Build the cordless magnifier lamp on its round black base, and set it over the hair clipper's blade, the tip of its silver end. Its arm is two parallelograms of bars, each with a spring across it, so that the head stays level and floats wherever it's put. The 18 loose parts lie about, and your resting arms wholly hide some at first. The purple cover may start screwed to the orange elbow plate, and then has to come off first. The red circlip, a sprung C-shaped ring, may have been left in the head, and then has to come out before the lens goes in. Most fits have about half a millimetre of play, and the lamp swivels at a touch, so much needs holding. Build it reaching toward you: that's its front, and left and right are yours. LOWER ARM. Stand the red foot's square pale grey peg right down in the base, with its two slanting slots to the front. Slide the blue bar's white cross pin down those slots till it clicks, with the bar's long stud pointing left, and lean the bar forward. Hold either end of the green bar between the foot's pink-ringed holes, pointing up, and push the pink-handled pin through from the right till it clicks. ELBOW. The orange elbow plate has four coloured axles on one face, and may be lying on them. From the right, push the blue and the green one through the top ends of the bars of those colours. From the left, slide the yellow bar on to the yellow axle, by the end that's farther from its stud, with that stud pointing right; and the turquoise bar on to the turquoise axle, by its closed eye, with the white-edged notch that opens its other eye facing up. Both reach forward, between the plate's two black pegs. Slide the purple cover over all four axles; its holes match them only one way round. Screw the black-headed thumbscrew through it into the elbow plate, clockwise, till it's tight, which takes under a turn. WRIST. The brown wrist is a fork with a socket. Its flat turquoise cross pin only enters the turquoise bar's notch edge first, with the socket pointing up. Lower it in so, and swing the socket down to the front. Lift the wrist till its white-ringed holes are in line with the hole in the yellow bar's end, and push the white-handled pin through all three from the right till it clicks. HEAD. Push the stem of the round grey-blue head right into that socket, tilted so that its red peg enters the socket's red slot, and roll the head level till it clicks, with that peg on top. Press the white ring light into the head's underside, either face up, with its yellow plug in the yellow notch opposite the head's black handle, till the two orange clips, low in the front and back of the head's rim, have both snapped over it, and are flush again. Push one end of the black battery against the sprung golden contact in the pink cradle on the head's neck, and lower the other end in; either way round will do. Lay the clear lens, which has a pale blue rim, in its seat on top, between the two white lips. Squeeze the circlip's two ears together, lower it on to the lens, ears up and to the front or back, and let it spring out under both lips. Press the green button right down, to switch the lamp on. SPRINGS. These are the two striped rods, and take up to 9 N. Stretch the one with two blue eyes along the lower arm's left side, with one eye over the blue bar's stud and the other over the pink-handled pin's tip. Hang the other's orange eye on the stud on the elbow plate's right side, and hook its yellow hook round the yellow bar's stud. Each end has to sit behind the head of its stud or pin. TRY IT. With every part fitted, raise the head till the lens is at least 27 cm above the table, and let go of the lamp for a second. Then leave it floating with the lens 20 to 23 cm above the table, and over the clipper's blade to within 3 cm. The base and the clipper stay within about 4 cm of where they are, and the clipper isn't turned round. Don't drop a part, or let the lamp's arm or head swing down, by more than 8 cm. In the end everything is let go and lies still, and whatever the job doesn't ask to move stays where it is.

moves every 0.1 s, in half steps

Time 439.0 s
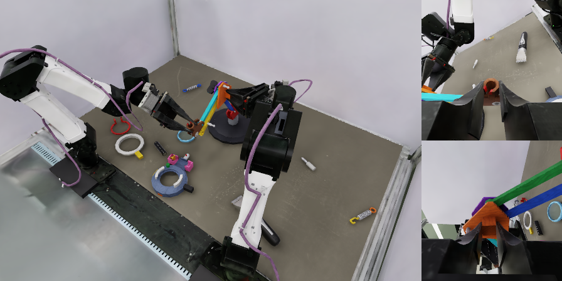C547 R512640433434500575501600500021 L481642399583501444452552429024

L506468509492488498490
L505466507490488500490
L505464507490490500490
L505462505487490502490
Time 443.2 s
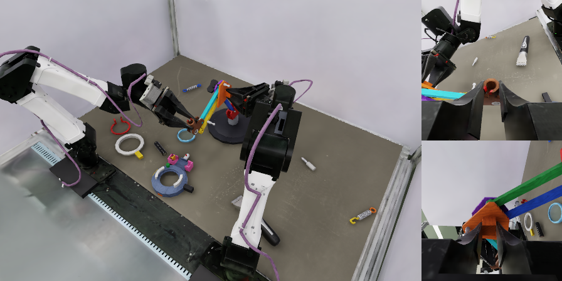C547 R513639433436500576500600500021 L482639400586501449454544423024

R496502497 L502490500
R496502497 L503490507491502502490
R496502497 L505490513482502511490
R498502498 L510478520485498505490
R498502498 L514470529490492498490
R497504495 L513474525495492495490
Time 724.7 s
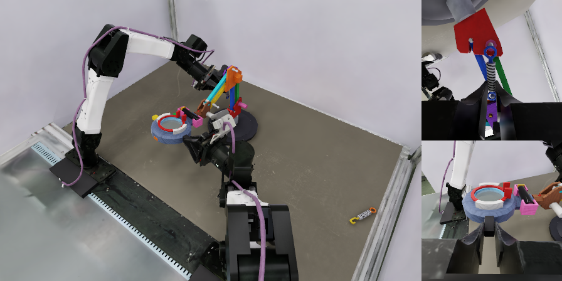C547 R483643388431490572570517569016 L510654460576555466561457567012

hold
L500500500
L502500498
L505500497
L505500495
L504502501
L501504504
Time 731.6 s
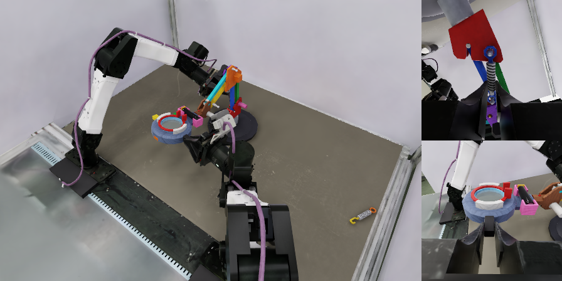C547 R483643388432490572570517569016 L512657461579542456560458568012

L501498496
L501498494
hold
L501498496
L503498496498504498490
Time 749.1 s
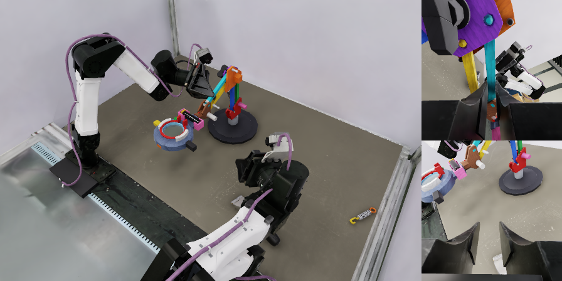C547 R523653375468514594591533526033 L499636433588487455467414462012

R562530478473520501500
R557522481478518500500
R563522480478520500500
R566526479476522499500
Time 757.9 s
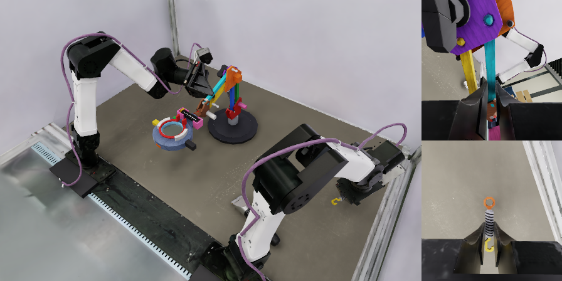C547 R599681363537586535543518411012 L499635433589489456473409467012

R429424557534494521490 L484482487476502520490
R427422559534494521490 L483482484476504520490
R423424558534494521490 L483482484476504520490
R423428556534494521490 L483482484476506520490
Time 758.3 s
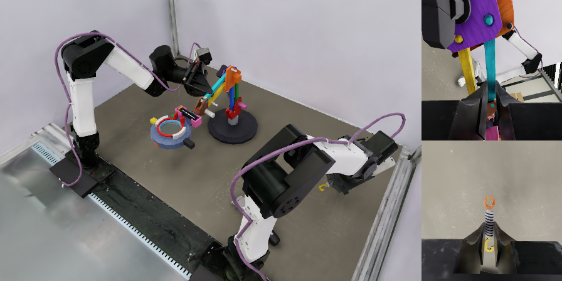C547 R589674371528583547542534416012 L498633432590492457479406474012

R419426557534494523490 L481482484475506522490
R416430554536494526490 L481482484473506521490
R414438550533494527490 L483482484475506522490
R410440549533492527490 L483482484474506519490
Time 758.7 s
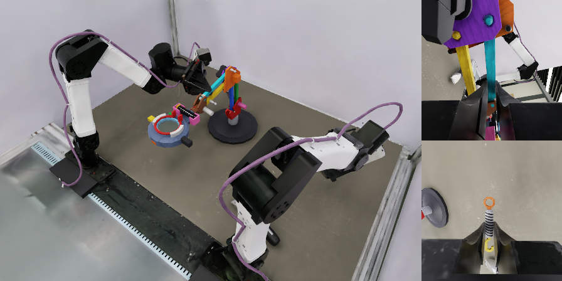C547 R580666379520578560540549422012 L497631432590494457485403481012

R411440547533492527490 L482482486476506520490
R413440548531492527490 L482482486476506520490
R415436548533492527490 L482482486475506522490
R418432553536494526490 L482482486473508521490
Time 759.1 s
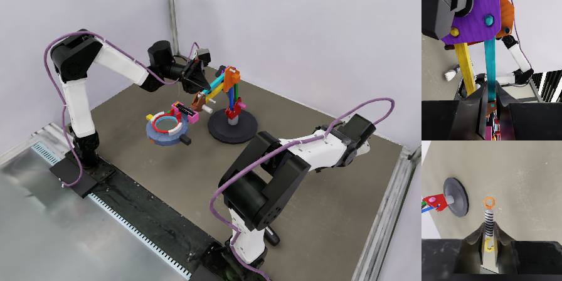C547 R568661386509572569534562430012 L496629431591497458491401487012

R423434550536494524490 L482482486473508521490
R422430552536494522490 L482480486473508521490
R424426554538494522490 L483480484473510521490
R426426552536494522490 L485480483473510521490
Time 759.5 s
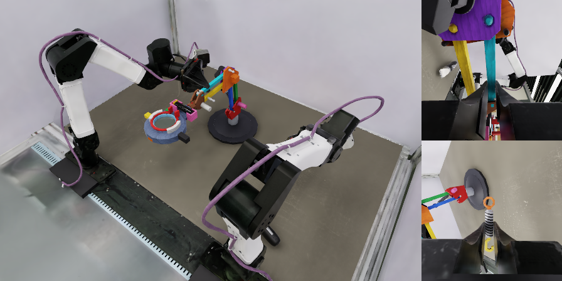C547 R556655393501563578528574439012 L495628431591499459496400494012

R426424552538492522490 L485480485473512523490
R426424552538494522490 L485480485471512523490
R428424551539494520490 L483480484471512523490
R428422551539494520490 L483480482471512523490
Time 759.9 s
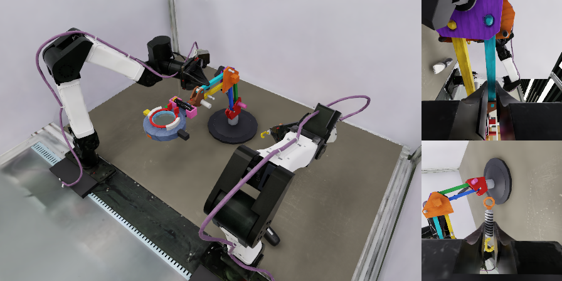C547 R545649401493552585520584450012 L495626431591501458502400501012

R430418551541494521490 L481480484471512523490
R435418550539494520490 L483482484471512523490
R433416550541494521490 L481482484471512523490
R433412550541496521490 L483480484471512525490
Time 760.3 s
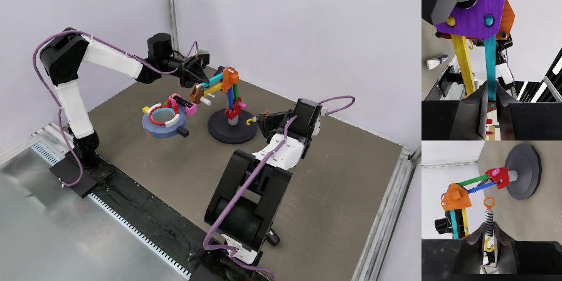C547 R534643409485539591511592462012 L495624431591504458508401508012

R437416546541498519490 L483482484471512525490
R439414547541498519490 L481482484471512525490
R443414548541500519490 L481482484471512523490
R448418545538500516490 L481484484471512523490
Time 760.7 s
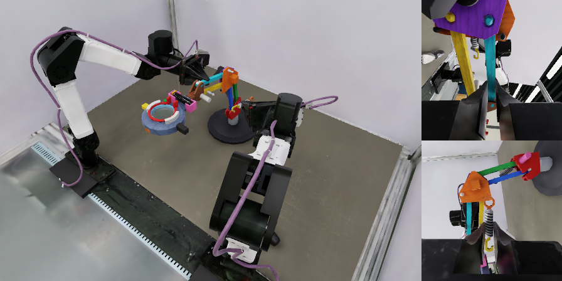C547 R523635416479524595502597476012 L495623431591507458514402514012

R464436536530502512490 L481486484474514519490
R473450531525504509490 L481488484474514519490
R480458529519506506490 L481488484474514517490
R478464526517504506490 L479488483474514517490
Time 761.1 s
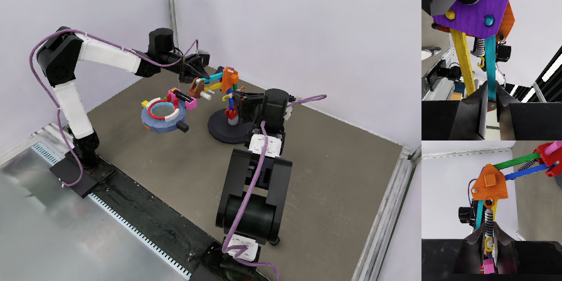C547 R516631420477515596496599484012 L495622431590508458518403518011

R481468525514502503490 L479490483476514518490
R488468520514504503490 L479490483476514516490
R490468518514504501490 L479492482478514516490
R491462516515502499490 L479492482479514514490
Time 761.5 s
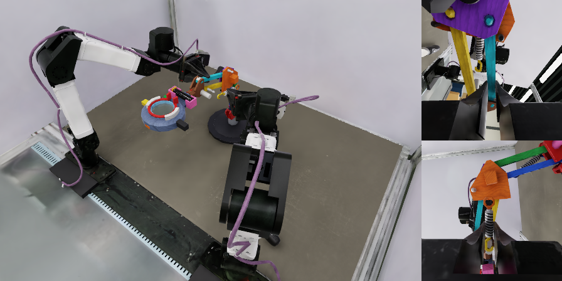C547 R513631423477513596493599485012 L495621431590509458520404521011

R491462516515502499490 L479492482479514514490
R491462516515502499490 L479492482479514514490
R492460517515502499490 L479494482481514512490
R497460514515502499490 L483496484483512511490
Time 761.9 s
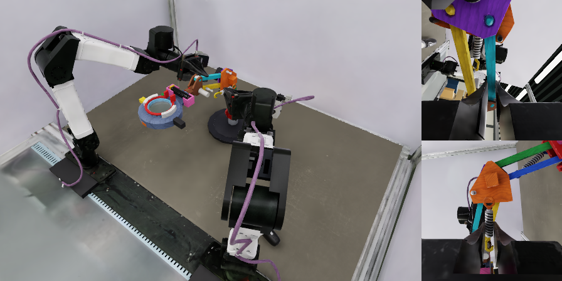C547 R511631424477512597492599486012 L494620431589510455524407526011

R502458511515502497490 L488498487491510506490
R505456507515502497490 L494502491495506503490
R503456507513502497490 L498502491
R503458507513500497490 L499502494
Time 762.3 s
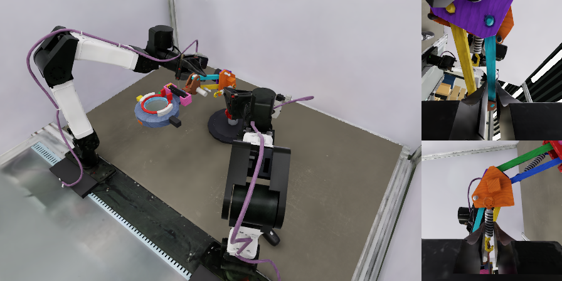C547 R511631425478511597492599486012 L493620430587511453527408529011

R503460507513500497490
R501460504513500497490
R501466504511500496490
R502480502507500497490
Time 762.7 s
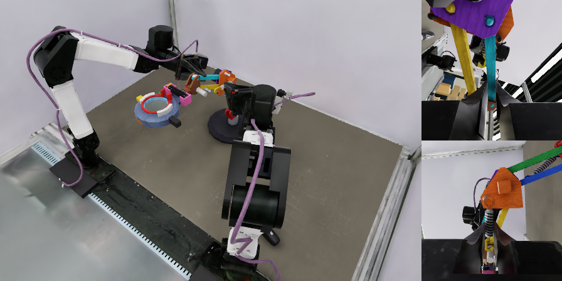C547 R511627426478507597493599491012 L493620430587511453527408529011

R500490500
hold
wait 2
R495500503498496498490
R493498507498492498490
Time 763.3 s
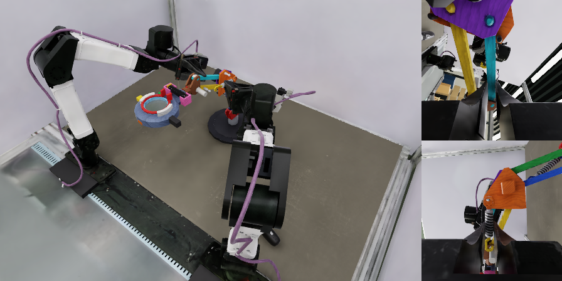C547 R511625426478506597493600493012 L493620430587511453527408529012

R493498507498492498490
R488506510494492499490
R485520511490492498490
R485522515490490498490
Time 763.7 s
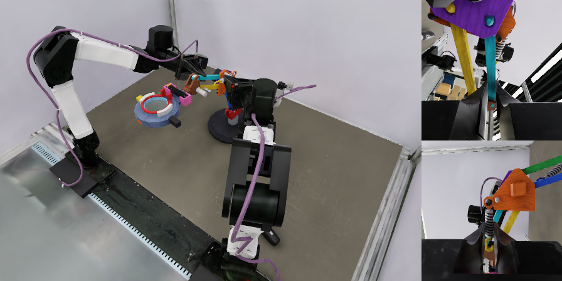C547 R511622428476504597495600495012 L493620430587511453527408529012

R483524515488490498490
R485524511490492498490
R487526505490492498490
R489526502490494500490
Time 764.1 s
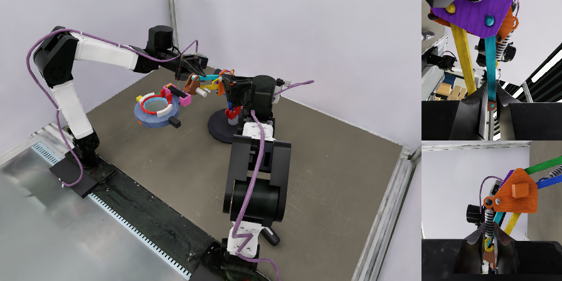C547 R509622429474504596497600494012 L493620430587511453527408529012

R492526500490494500490
R494524501490496500490
R494522501492496500490
R496520501492496500490
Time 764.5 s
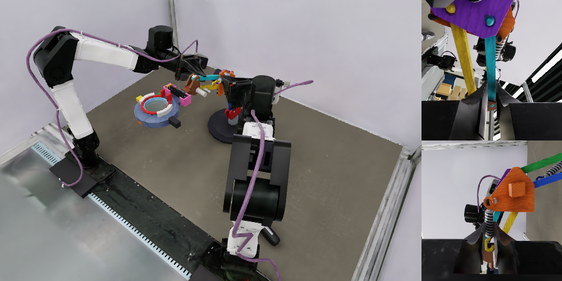C547 R509624429473507596497600492012 L493620430587511453527408529012

R496516501494498501490
R498508500
hold
hold
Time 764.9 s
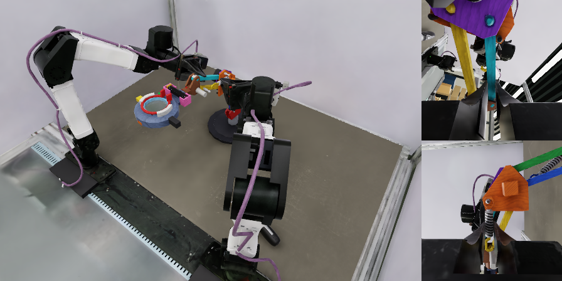C547 R509626429472509596496599489012 L493620430587511453527408529012

R500494500
R500494500
R500494500
R500496500
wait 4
R502496502
R499496504500500500490
R496496507
R494500509
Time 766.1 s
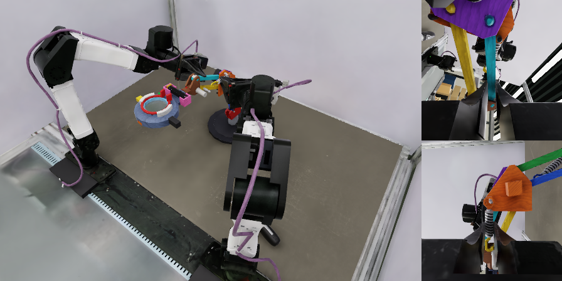C547 R508624429472509596497599490012 L493620430587511452527408529012

R492506511
R489506512
R492504511
R494502507
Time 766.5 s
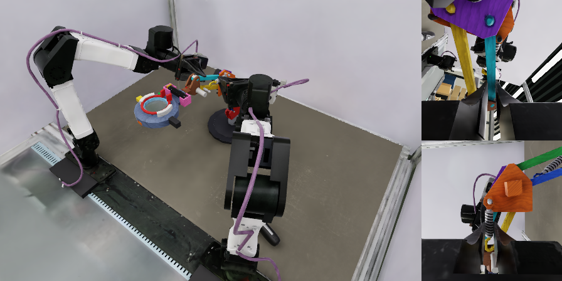C547 R507625430472509595497599489012 L493620430587511452527408529012

R499502504
R501502504
R501504504
R501504504
R502504502
R502504502
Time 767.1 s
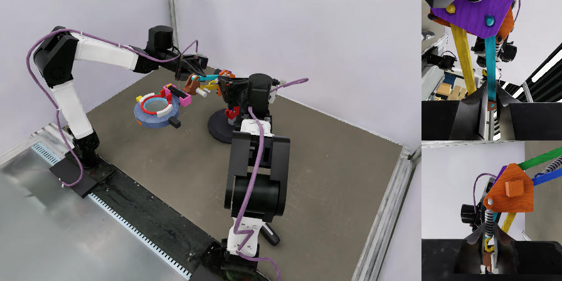C547 R506625431471509595497599489012 L493620430587511452527408529012

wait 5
R500500500
R498500502
R495500503502502498490
R495500503504504499490
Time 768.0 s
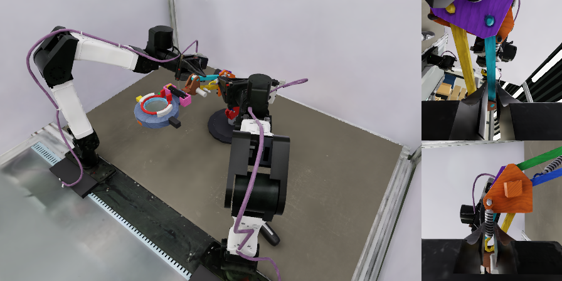C547 R506625431472509595497599489012 L493620430587511452527408529012

R494500499505504497490
R495502495505504497490
R494506491505502495490
R490506488505500495490
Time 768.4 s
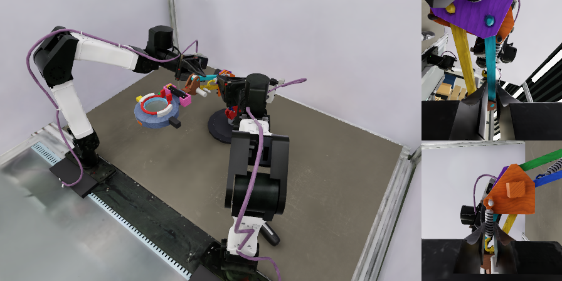C547 R506625432473508596497600491012 L493620430587511452527408529012

R487508483505500495490
R486508481505500495490
R486506479505500495490
R486504477507498493490
